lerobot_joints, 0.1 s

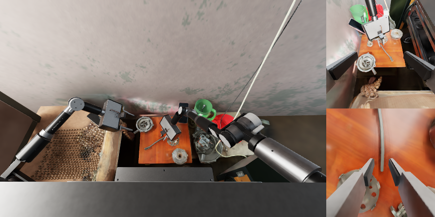R joints 146 -109 -119 11 48 57 -121, 494 6 25, -22 36 -91, 86 52 0, 25. L joints -96 -70 120 -105 -58 73 58, 496 189 265, 1 -71 -70, -100 -1 0, 82. Torso joints 240. Base. Camera 146 0 987, 52 1 -85, 0 -100 -1
{"right_j1.pos": 146.4, "right_j2.pos": -109.4, "right_j3.pos": -118.9, "right_j4.pos": 11.3, "right_j5.pos": 48.5, "right_j6.pos": 57.3, "right_j7.pos": -120.8, "right_grip.pos": 30, "left_j1.pos": -95.7, "left_j2.pos": -69.9, "left_j3.pos": 120.4, "left_j4.pos": -104.9, "left_j5.pos": -58.0, "left_j6.pos": 73.4, "left_j7.pos": 58.5, "left_grip.pos": 100, "t1.pos": 240.2, "forward.pos": 0.0, "left.pos": 0.0, "turn_left.pos": 0.0}

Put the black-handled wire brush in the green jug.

{"right_j1.pos": 146.4, "right_j2.pos": -109.5, "right_j3.pos": -119.2, "right_j4.pos": 11.3, "right_j5.pos": 48.7, "right_j6.pos": 57.3, "right_j7.pos": -120.8, "right_grip.pos": 31, "left_j1.pos": -95.8, "left_j2.pos": -69.8, "left_j3.pos": 120.3, "left_j4.pos": -105.4, "left_j5.pos": -58.1, "left_j6.pos": 73.6, "left_j7.pos": 58.1, "left_grip.pos": 100, "t1.pos": 235.6, "forward.pos": 0.0, "left.pos": 0.0, "turn_left.pos": 0.0}
